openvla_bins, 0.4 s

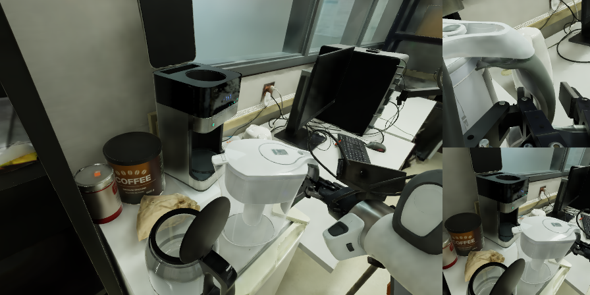R 233 81 555, -20 -31 93, 95 16 26, 36. Camera 523, 8 -83 -55

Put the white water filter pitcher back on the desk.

128 128 128 128 128 128 105
